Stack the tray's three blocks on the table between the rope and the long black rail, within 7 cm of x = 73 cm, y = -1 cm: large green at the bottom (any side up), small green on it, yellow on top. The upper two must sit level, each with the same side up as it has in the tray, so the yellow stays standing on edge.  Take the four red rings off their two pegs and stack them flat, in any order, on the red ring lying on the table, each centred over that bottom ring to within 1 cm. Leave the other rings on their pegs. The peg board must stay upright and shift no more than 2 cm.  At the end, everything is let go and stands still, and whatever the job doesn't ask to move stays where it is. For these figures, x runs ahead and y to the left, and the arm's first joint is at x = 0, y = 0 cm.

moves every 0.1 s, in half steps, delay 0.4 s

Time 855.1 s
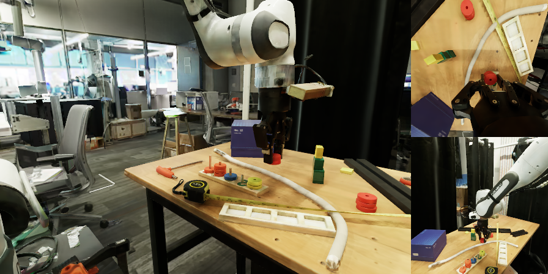C512 R549546388503600500428502431037e471418320

R626516455500502506490
R602520469500502506490
R582522479501500508490
R559526491501500508490
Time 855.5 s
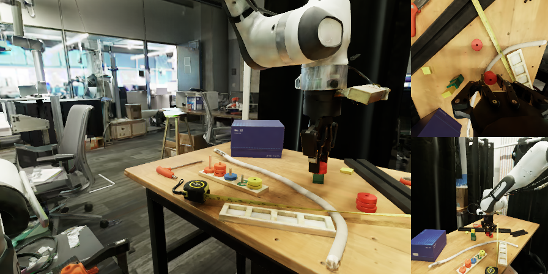C512 R571548375503600500428502431037e481423320

R543528495503500507490
R529528501503502507490
R517526504503502507490
R511520506502502506490
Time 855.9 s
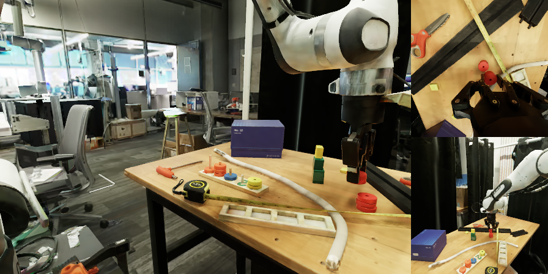C512 R584551369502600499428501431037e488429320

R509516507
R509512507
R509510507
R509506507
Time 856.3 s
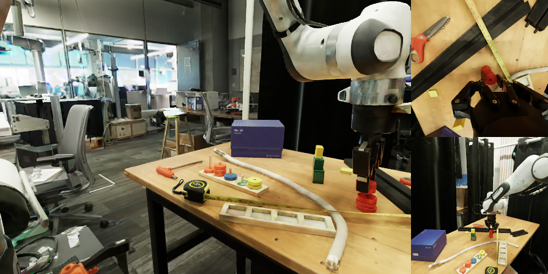C512 R586555368501600499428500431037e492432321

R509502507
R510500509
R512500508
R509500507
